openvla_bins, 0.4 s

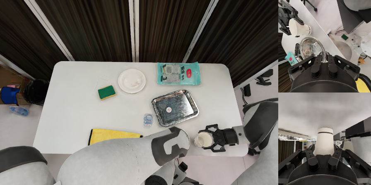R 333 250 799, -94 22 26, 10 91 -39, 68. L 152 289 766, 31 3 95, -59 79 17, 9. Camera 896, 1 -39 -92

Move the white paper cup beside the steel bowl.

128 129 129 128 128 128 204 125 135 137 128 129 130 1
